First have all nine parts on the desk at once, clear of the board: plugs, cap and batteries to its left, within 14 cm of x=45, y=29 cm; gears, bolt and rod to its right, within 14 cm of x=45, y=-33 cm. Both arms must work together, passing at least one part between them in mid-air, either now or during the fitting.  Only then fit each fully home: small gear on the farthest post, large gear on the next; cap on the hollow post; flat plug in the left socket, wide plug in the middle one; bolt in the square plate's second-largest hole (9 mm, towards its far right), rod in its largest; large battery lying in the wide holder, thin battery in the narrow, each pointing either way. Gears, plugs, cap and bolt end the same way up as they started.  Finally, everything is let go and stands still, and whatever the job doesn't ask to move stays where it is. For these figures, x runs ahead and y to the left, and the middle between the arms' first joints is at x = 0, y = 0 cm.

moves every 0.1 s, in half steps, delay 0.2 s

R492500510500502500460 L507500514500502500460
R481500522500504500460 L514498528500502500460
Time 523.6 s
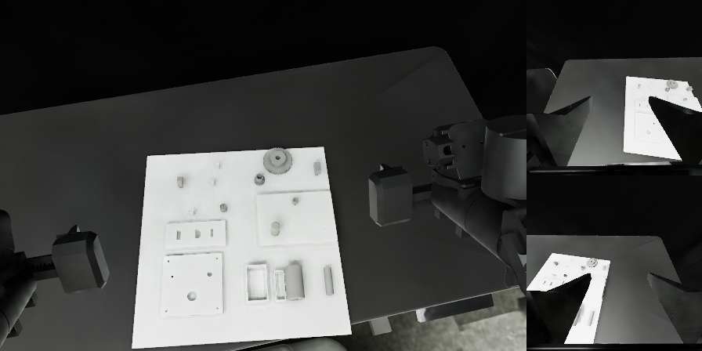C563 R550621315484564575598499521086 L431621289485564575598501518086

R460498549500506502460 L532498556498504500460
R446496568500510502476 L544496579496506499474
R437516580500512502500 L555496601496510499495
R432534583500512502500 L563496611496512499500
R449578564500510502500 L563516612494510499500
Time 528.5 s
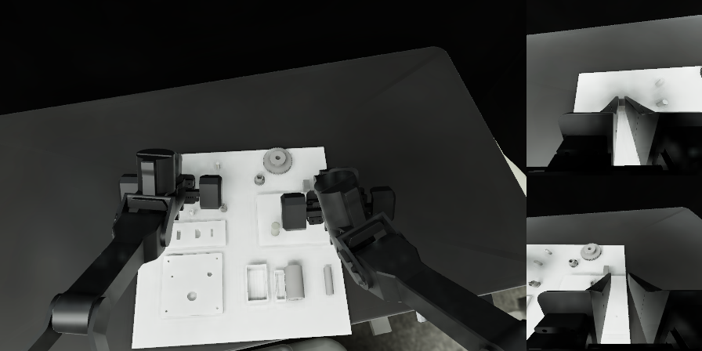C563 R529671329494565576600500508026 L458686341500570571600501499007

R464536525 L452454475500494500493
R474540517 L414466456500488500493
R485530511 L391478445500486500493
R495516505 L379490438500484502493
R500506502 L377496438500484502493
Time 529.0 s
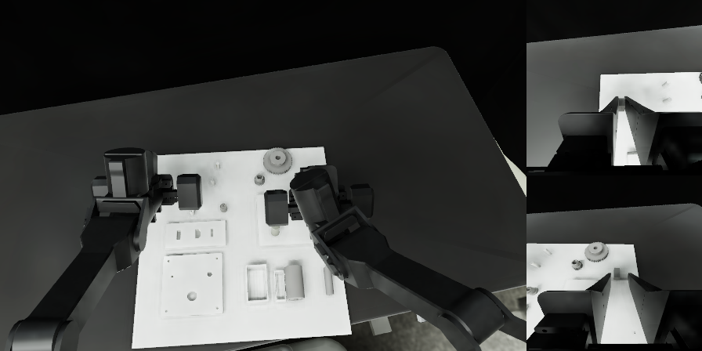C563 R522678333494565576600500508026 L442677334495570571600501506007

L379502438500486500493
L379504438498484500493
L379512438498484500493
L381520438500484502493
L405534450500488500493
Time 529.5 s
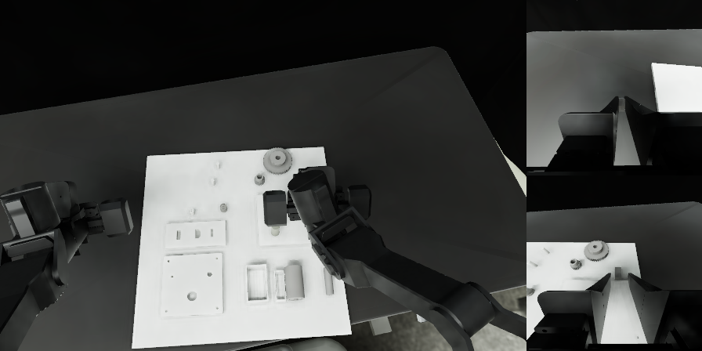C563 R522678333495565576600500507026 L412677318485571569598501521007

L427546461500492500493
L463542482
L481534492
L496522499
L498516498
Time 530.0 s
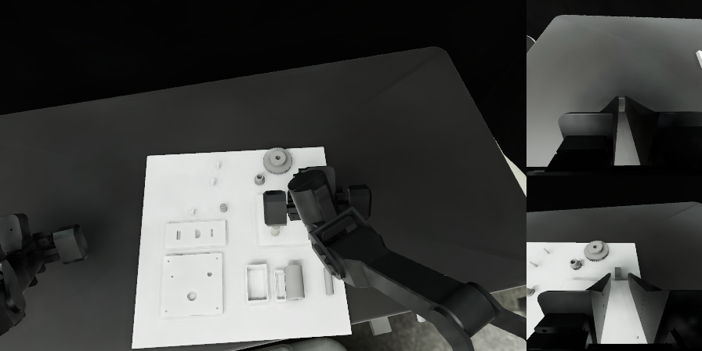C563 R522678333495564576600500507026 L396686310480570569596501526007

L498508498
L500504500
hold
hold
hold
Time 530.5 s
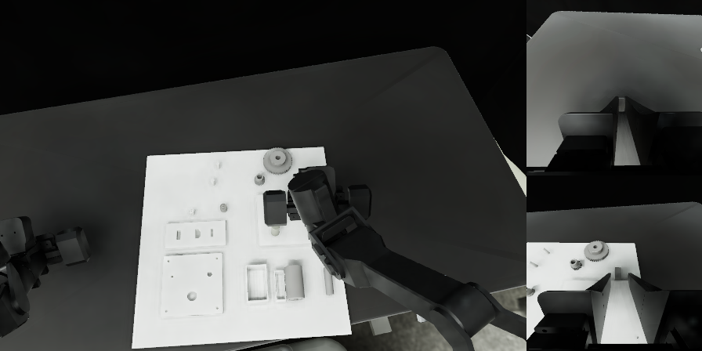C563 R522678333495564576600500507026 L396688310481570569596501526007

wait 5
R499506506
R495510513
R497522522
R496526528502502502500
R497524522
R497520512
R497514505
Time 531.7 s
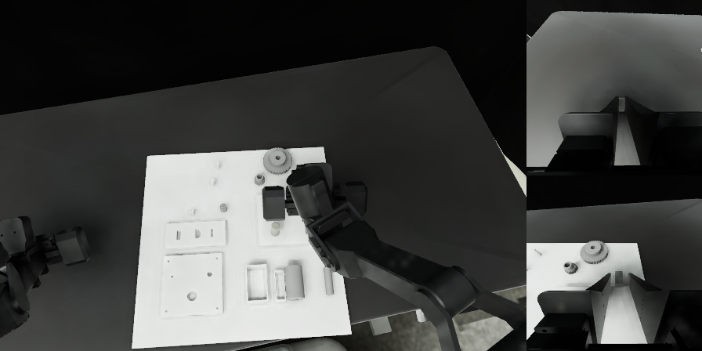C563 R521683338495564577600500506026 L396688310481570569596501526007

R499510506
R499504504500498500480
R500504500500498500480
R500504498500500500493
R500504498
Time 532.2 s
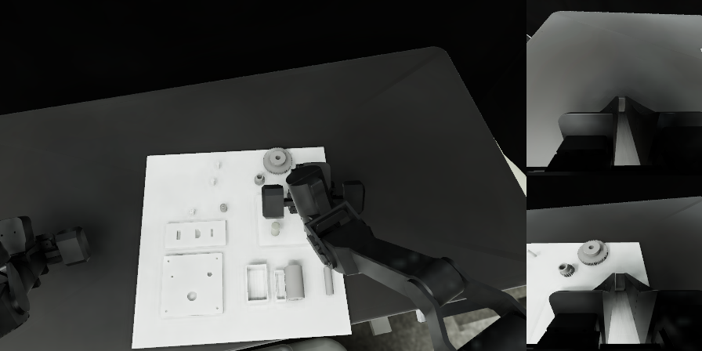C563 R521685339494564577600501507009 L396688310481570569596501526007

hold
R500504498
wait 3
R500494500
R500486500
R500474498
R500464498
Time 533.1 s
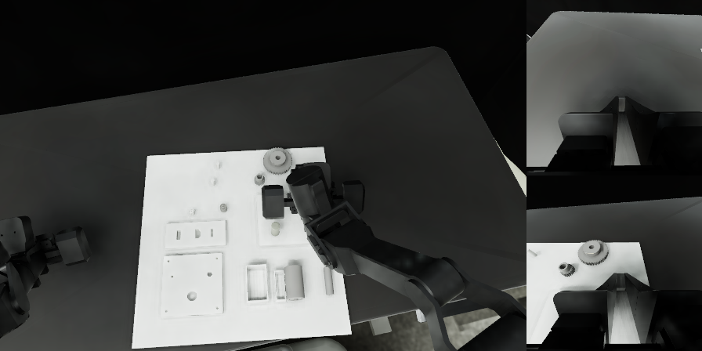C563 R521685339495564577600501507009 L396688310481570569596501526007

R483462492500496500500
R472456490500494500500
R439468472500488500500
R415482460502484500500
R392492449502480502500
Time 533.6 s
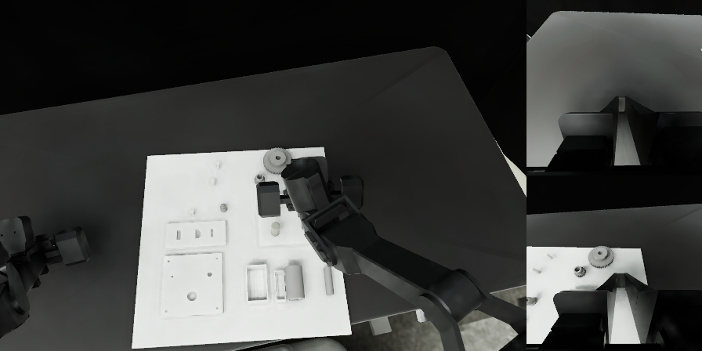C563 R516677336492565576599500511009 L396688310481570569596501526007

R385492446502478502500
R381494445500478500500
R381494445500478500500
R381494445502478502500
R381494445502476502500
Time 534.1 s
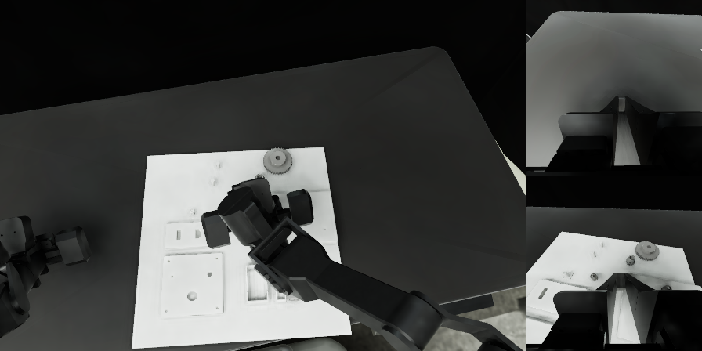C563 R487676323477565573596500530009 L396688310481570569596501526007

R380494442500476500500
R380492442500478500500
R379490444502478502500
R382494443502476502500
R384506443502478502500
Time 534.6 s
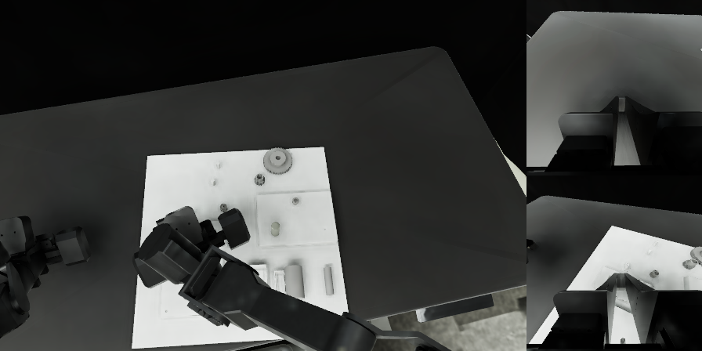C563 R461676310465565568589500546009 L396688310481570569596501526007

R384514443500478502500
R409530457500482500500
R431536468502486500500
R464534488502494500500
R481524494
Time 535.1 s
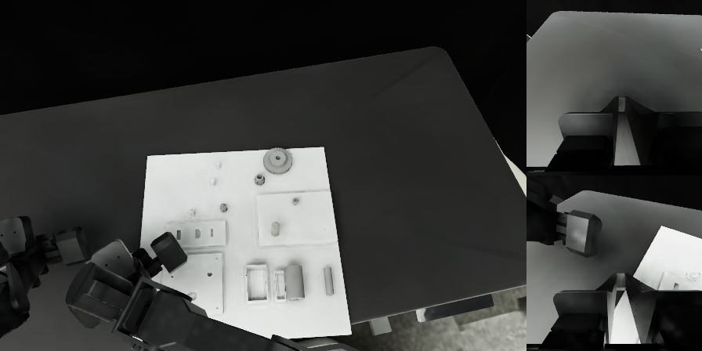C563 R435681297453565560579501561009 L396688310481570569596501526007

R494514501
R496510501
hold
hold
hold
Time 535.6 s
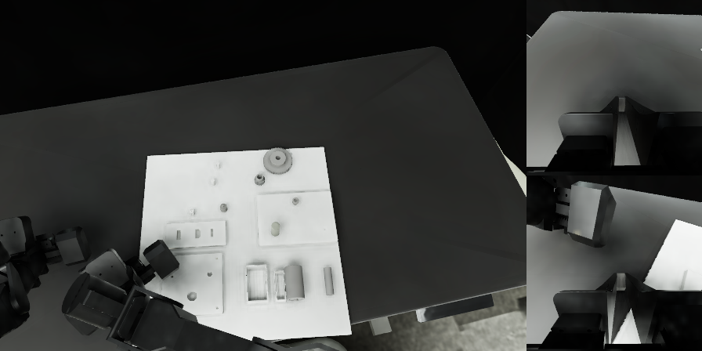C563 R431687296452564560578500563009 L396688310481570569596501526007

hold
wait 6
R500498498500498502518
R502500500500500500518
R500498500500500500512
R500496500
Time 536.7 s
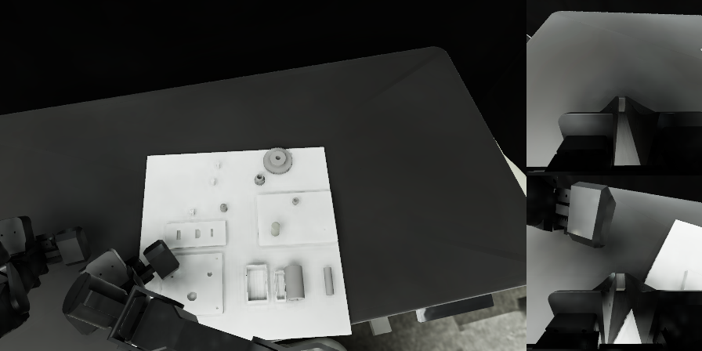C563 R431687296451564559578501563029 L396688310481570569596501526007

R500482500
R502470498
R532454495496506499500
R561448491494510499500
R599470489491518496500
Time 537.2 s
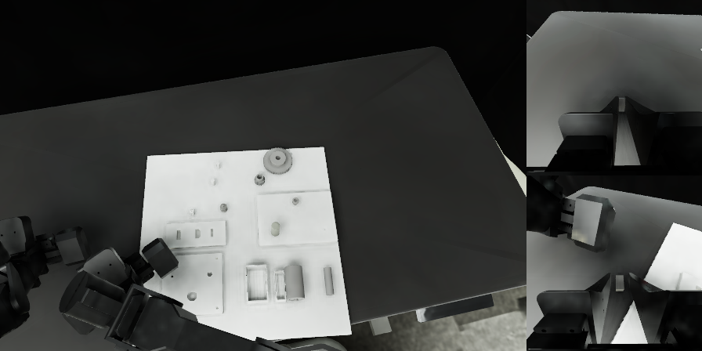C563 R433682295452565559578500563026 L396688310481570569596501526007

R621490488487522495500
R631504484485524495500
R633506485487524495500
R631506484487524495500
R631508484487524495500
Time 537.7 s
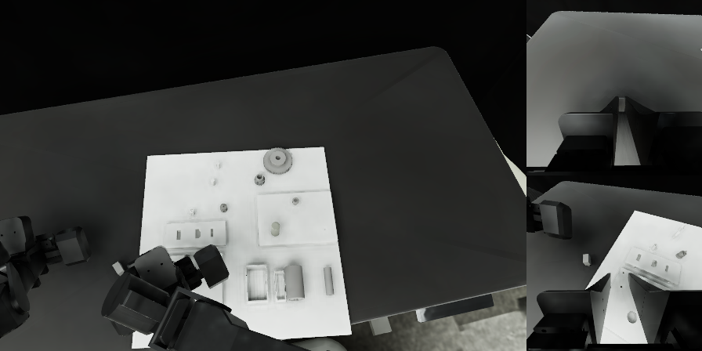C563 R462677292465572560588503547026 L396688310481570569596501526007

R631506484487524495500
R631506484487524493500
R631506482487524495500
R631504482487522495500
R631506484487522495500
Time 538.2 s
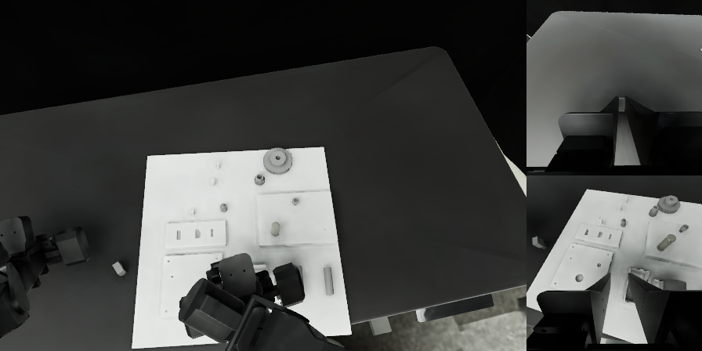C563 R494677287482579558596503527026 L396688310481570569596501526007

R629508484487524495500
R618514483489522495500
R607518487491520496500
R574518490493512496500
R548514494496508499500
